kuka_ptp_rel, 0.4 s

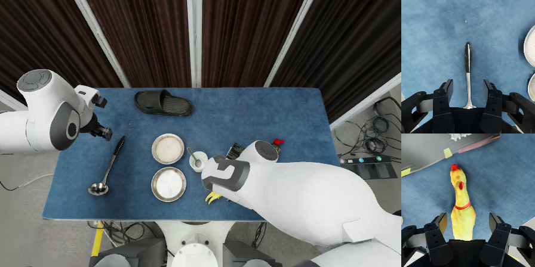R joints -2 9 17 -160 38 155 -15, 301 -134 28, -22 26 -94, -78 -62 1, 62. L joints -27 -4 34 -143 4 139 -24, 462 311 180, 0 0 -100, -29 -96 0, 45. Camera 194 -50 893, 37 1 -93, 3 -100 0

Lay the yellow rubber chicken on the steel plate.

R: PTP_REL {A1 -0.05, A2 0.01, A3 0.06, A4 -0.01, A5 -0.03, A6 0.01, A7 0.06}
R: GRIP(62.2)
L: GRIP(45.3)
